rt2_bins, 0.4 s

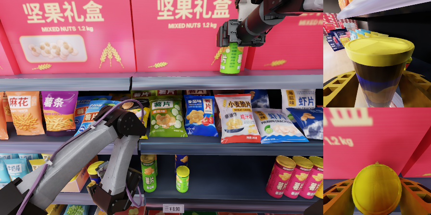R 421 -218 378, 95 1 -31, 1 -100 0, 66. L 314 279 -138, 63 75 -18, 76 -64 -1, 68. Camera -132 -6 385, 91 5 -40, 4 -100 -2

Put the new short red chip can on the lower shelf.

0 108 134 140 128 128 126 102 128 128 128 128 128 128 99
